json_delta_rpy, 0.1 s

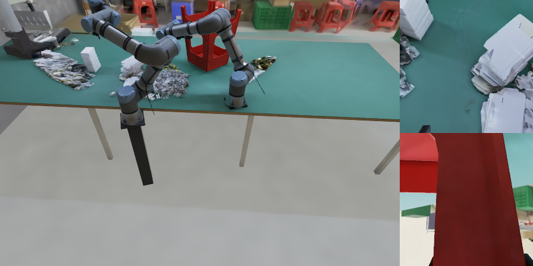R 697 -186 987, 48 -80 -35, 85 52 -2, 70. L 376 449 1165, 48 1 -87, 0 -100 -2, 87. Camera -1353 254 1838, 70 -18 -69, -25 -97 0

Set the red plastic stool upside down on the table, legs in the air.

{"right": {"position": {"x": 0.4, "y": 1.1, "z": 0.7}, "rotation": {"roll": 0.0, "pitch": -0.2, "yaw": 0.1}, "grip": 0.42}}
